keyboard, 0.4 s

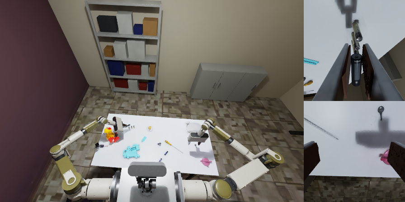R 413 1127 449, -1 100 -2, 100 1 -3, 84. L -252 1211 663, 45 84 31, -28 -20 94, 13. Camera 1317, 2 76 65, 100 -2 0

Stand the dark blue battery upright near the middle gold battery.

L> d29 r5 k14 q34 l26 x6
